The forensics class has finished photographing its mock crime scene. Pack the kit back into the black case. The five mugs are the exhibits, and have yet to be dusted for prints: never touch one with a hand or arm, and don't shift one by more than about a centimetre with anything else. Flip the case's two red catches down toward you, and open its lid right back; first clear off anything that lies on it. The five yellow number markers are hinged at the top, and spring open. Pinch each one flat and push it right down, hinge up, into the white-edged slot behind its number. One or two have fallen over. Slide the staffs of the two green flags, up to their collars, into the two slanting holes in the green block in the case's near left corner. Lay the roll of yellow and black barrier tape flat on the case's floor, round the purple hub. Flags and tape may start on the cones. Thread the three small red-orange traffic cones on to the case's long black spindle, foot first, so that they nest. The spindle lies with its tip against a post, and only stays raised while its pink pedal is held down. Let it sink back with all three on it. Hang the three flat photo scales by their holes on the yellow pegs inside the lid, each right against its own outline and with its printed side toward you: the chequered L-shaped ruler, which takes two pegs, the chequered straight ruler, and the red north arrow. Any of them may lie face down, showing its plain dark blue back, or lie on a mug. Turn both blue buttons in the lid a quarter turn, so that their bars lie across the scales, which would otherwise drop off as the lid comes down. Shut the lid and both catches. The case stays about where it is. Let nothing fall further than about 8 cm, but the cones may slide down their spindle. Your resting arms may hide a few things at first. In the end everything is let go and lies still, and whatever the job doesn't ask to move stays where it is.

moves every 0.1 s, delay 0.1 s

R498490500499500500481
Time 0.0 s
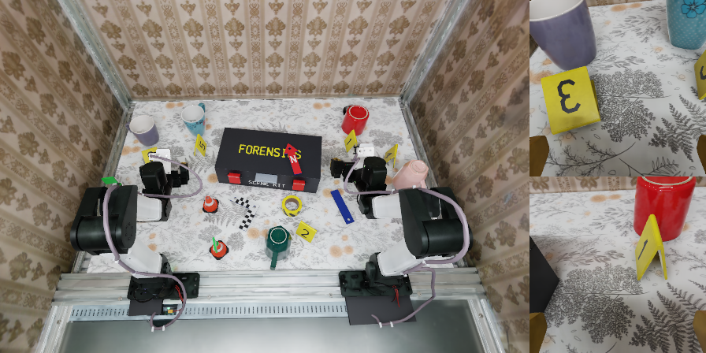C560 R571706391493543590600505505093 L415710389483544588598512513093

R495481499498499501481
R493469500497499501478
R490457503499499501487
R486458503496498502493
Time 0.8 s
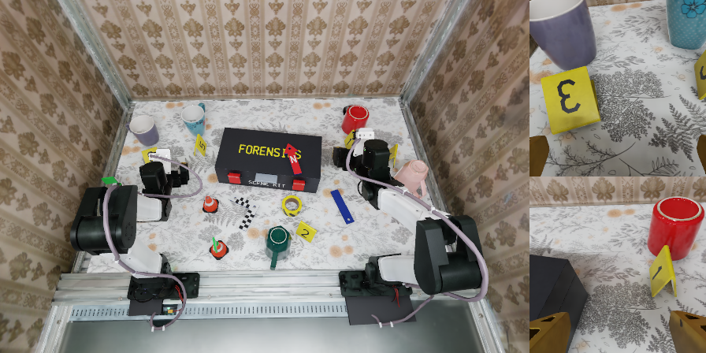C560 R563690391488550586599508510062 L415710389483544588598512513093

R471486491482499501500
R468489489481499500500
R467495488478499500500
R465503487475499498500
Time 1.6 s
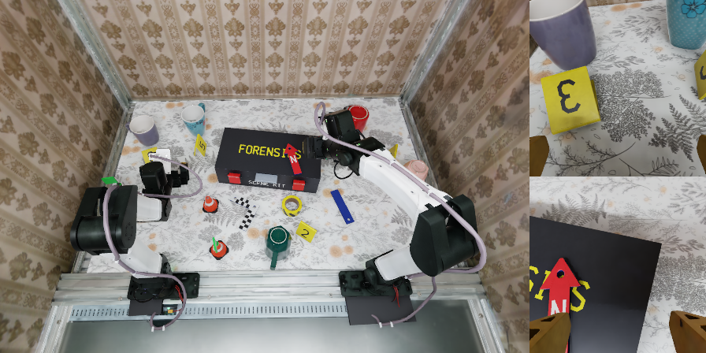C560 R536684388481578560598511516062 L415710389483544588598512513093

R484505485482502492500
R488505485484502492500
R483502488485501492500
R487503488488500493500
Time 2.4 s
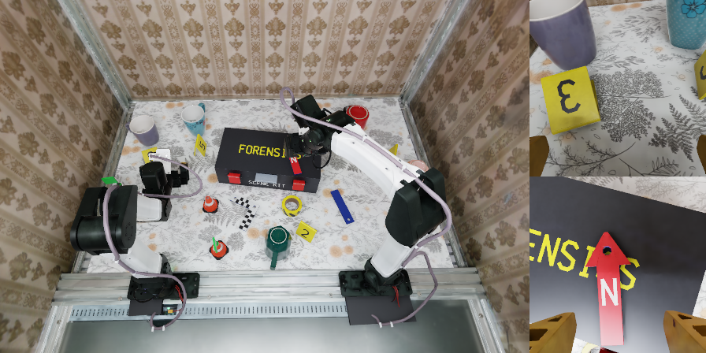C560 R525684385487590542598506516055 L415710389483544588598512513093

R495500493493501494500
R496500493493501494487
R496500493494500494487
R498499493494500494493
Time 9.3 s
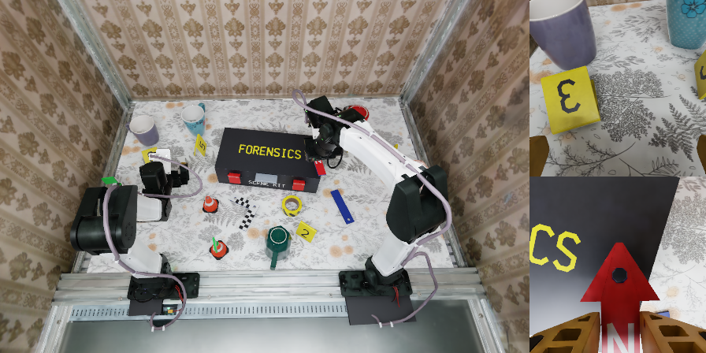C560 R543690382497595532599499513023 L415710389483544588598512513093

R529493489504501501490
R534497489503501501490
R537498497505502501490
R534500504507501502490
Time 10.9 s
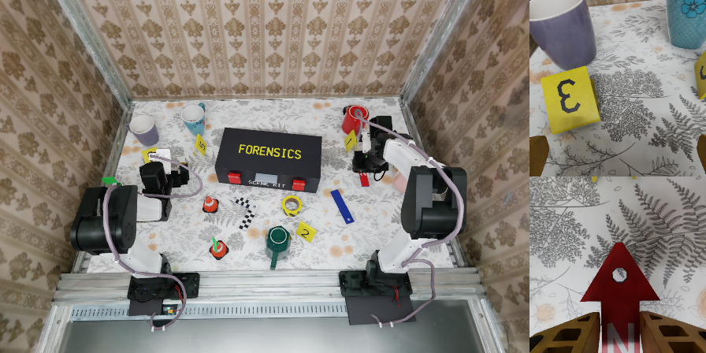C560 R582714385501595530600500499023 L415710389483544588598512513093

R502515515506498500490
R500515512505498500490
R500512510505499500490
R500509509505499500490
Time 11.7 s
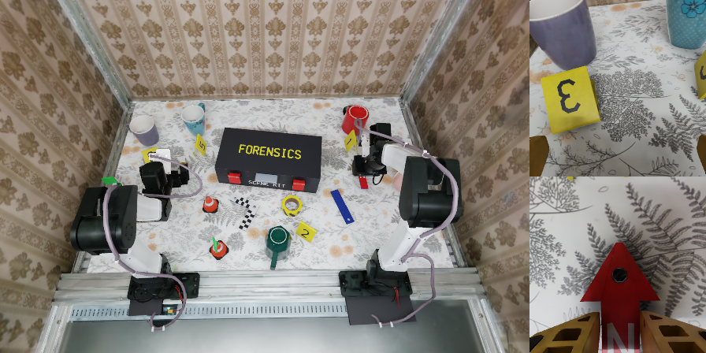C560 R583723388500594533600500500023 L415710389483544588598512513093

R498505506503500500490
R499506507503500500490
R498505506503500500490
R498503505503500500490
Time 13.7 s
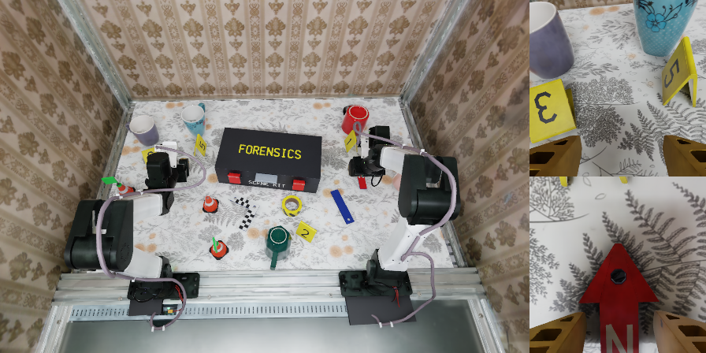C560 R584725389501593536600499500041 L425703390491551585600508505040

R496454483 L528477499488502494500
R487447484501501500500 L529475497488501495500
R478446485 L531474495487501495500
R470449486500502500500 L528477492487501496500
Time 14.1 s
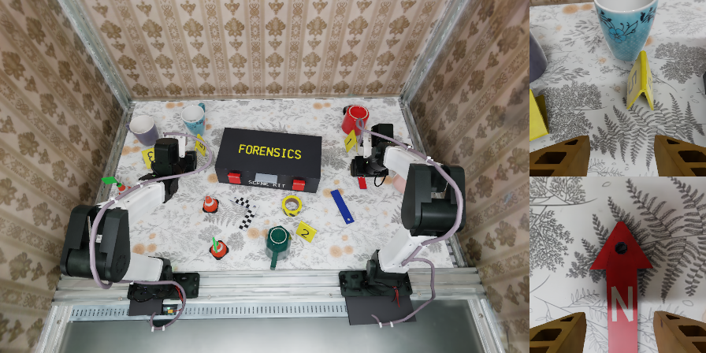C560 R581716384500594534600500500041 L436696392499561579600503499039

R468450487500503499500 L524480490488500497500
R470450487500505499500 L521483488488500498500
R484460490501506498500 L513489490491499499500
R484460489502506497500 L515489489491499499500
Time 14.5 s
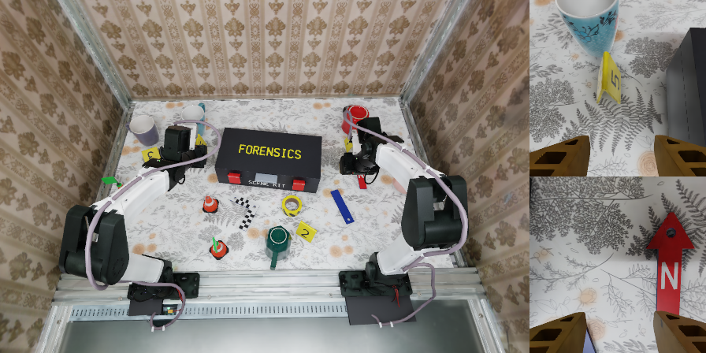C560 R568707381497595532600503501041 L445691390504569573600499495039

R482460487502507497500 L518491488490499499500
R473454486503506497500 L525489487489500499500
R480457491504505498500 L518491491491499499500
R481460489505506498500 L518499486489499500500
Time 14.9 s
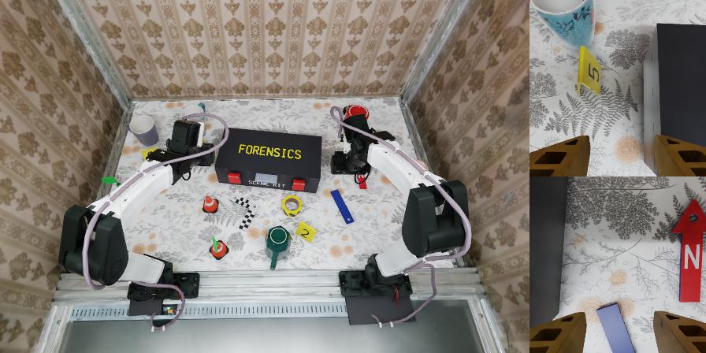C560 R559700377498595531600502500041 L452687387508573567600496492039

R480464486504507497500 L521504479487499501500
R472462483504507497500 L529503475485501501500
R478464488505506498500 L521501481489500501500
R480468489506508498475 L517502481489499502473
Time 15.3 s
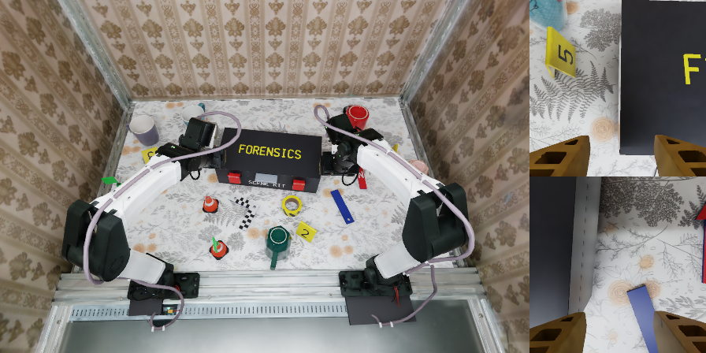C560 R549696373499595531600501498041 L461688381511580558599495488039

R479473487507508498475 L517505478488498504473
R471473484507508498486 L523506475487499504486
R478474489507506498500 L516504481491499504500
R481476493508507499490 L509504483492498504488
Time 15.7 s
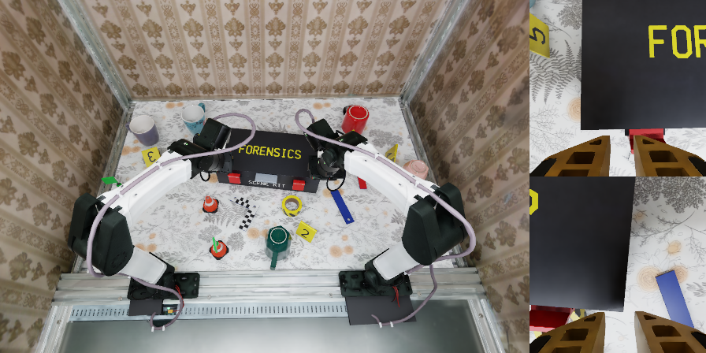C560 R538694368500595533600501496017 L470690375512586549599495485012

R484481494507508498491 L506503485493497505488
R483485493507508498500 L508501487494497505500
R484486494506506498500 L509501488495498504500
R489487497506506498494 L504500491496498504500
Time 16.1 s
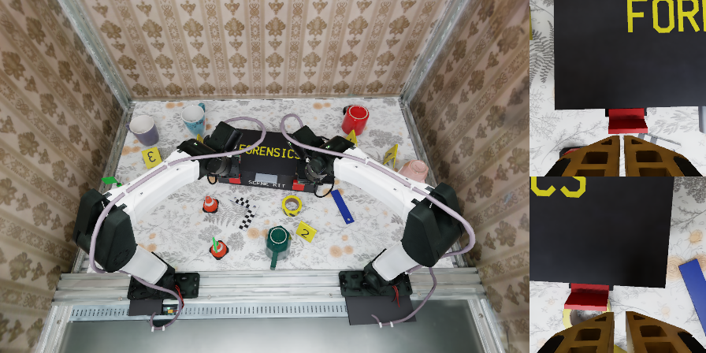C560 R531694364501594535600502492005 L473691371511589544599496485000

R492486500506506498494 L500500494497497504500
R492485501506504499500 L499499496497497504500
R493485501506504499500 L500498497498498504500
R495484502506503499500 L500498497498498504500
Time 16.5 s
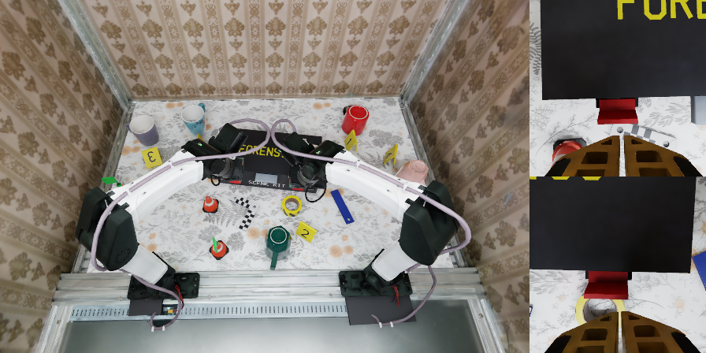C560 R528695362502593536599502489000 L474691370510590542599496486000

R496484502506503498500 L499498497498498504500
R495485502506503498500 L498498498499498503500
R495485502506502498500 L497498499499498503500
R496485503506502499500 L497498500499498503500
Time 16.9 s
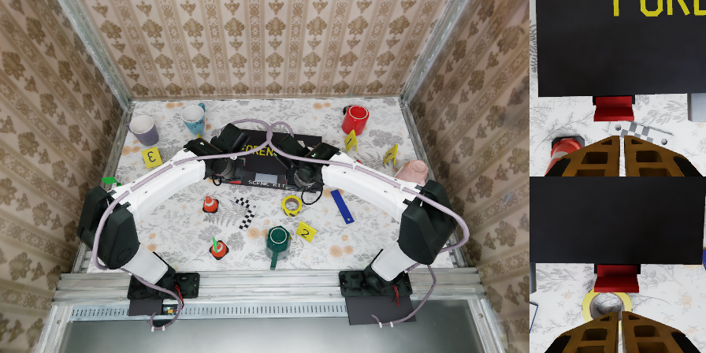C560 R525695361503593537599502488000 L475691369509590542599496486000

R499484504506502499500 L497498500499498503500
R500483506506502499500 L497498500499498503500
R501483506506502499500 L497499500500498503500
R501484506505501499500 L498500499
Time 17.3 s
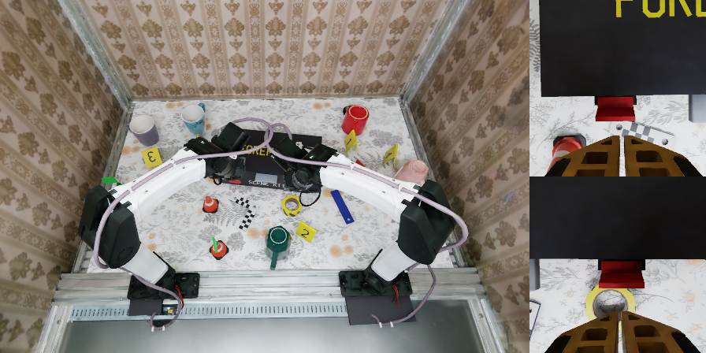C560 R525695361503593537599502487000 L474691369507591541599498487000

R501484506505501498500
R500484506505501498500
R501486504504501498500
R503493501502501498500
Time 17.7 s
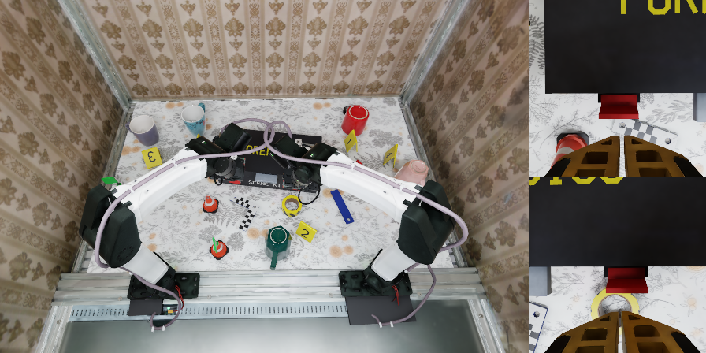C560 R524692363502591541599504487000 L474691369506591541599500488000

R505498498
R504499498
R502499498
hold
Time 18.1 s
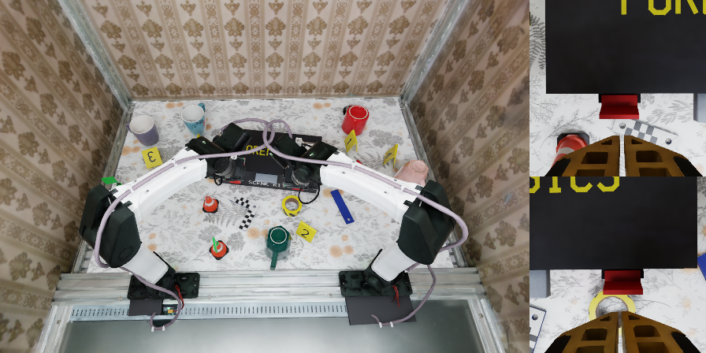C560 R525691363505591541599501486000 L474691369505591541599500488000

hold
hold
R499498500
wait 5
R500506506 L500507506499501499500
R502513512 L500515511
R504520515 L501521514498501499500
R503527517499500501500 L502524516498502498500
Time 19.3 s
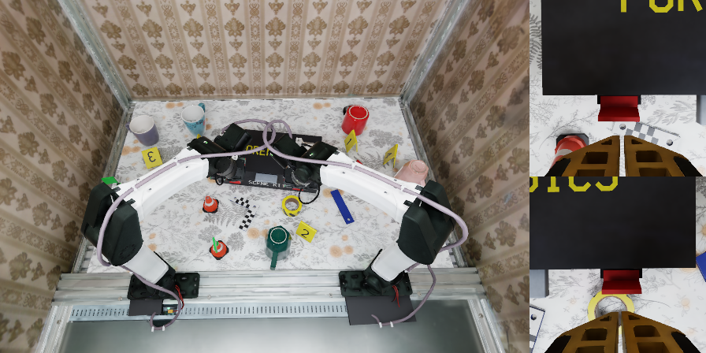C560 R525691364504591542599502486000 L474694370504592540599501488000

R503531513 L501522511499502497500
R500533507497498499500 L502520505500502497500
R497530502497498500500 L501518498500503497500
R497526499497498500500 L500517495499502498500
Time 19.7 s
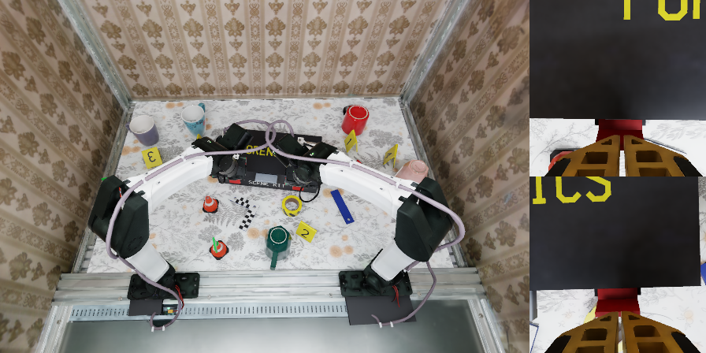C560 R526696366505591542599501485000 L474698373505591540599500489000

R496523494498498500500 L500514491499502498500
R497522491 L500511488499502498500
R496523486 L497514481498502498500
R495521484 L496513477498502498500
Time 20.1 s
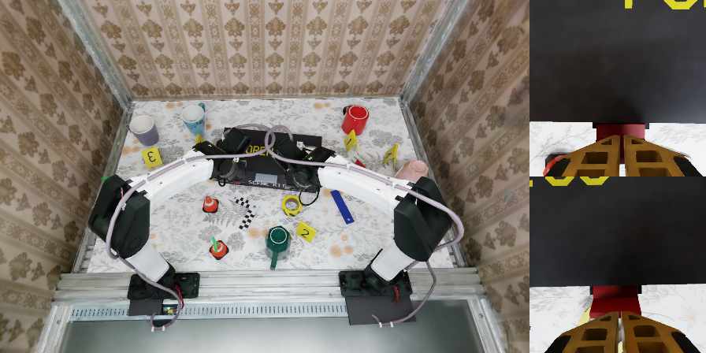C560 R526700364506591540599500486000 L474702372504592539599501488000

R496516488 L498507481500502497500
R498513492 L499503485501501496500
R498511495501502503500 L500502488501500496500
R499511494501501503500 L499504488501500496500
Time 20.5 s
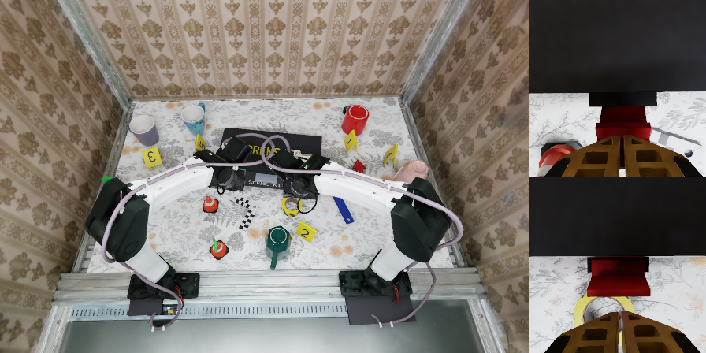C560 R525704360506592539599499487000 L473705368504592538599501487000

R499511494 L499505488501500497500
R499509495 L499503489501500497500
R498510496 L499502490501500497500
R498510496 L498503491501500497500
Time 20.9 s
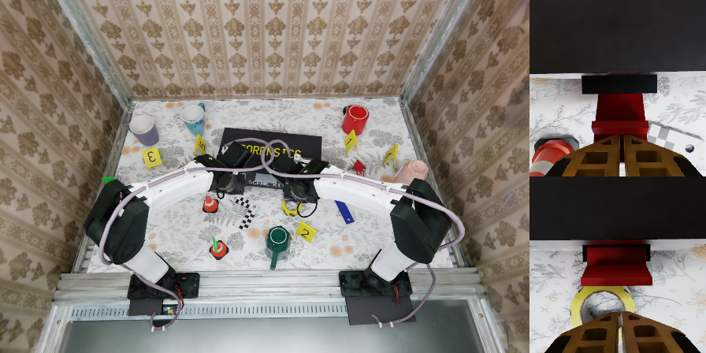C560 R525706358506592539599500487000 L473707365505592538599500487000

R499510497 L498503491501500497500
R500508498 L498502493
R500506500 L498500494
R500506500 L498499495
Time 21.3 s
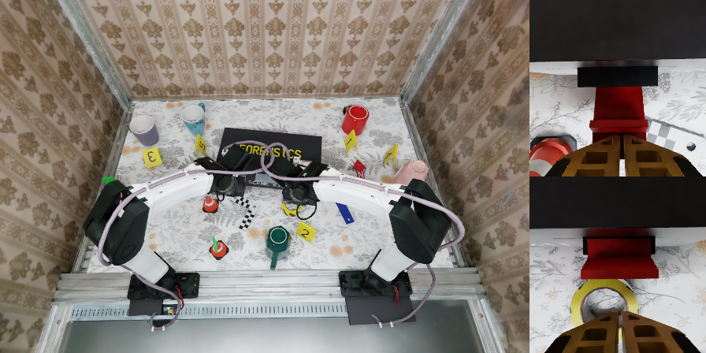C560 R525707357505592539599500486000 L473708365505592538599500487000

R501505499 L498498495
R501506499 L498498495
R501504499 L499498496
L501498498
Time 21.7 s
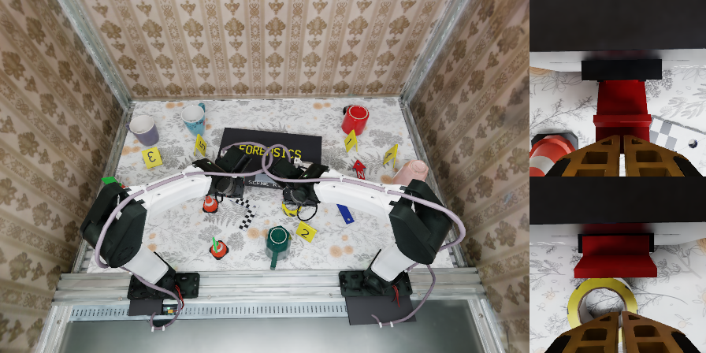C560 R525708357505592539599500486000 L472708363505592539599500487000

R498500501 L502499499
L502500500
hold
hold
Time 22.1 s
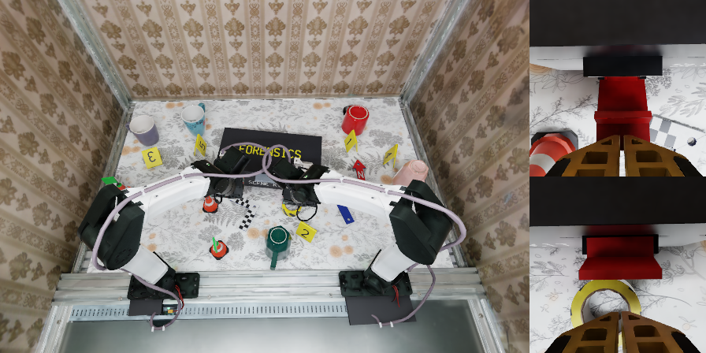C560 R524708357504592540599502486000 L473708363507592539599498487000

hold
hold
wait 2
R501491496 L499490496
R500482493 L498481492
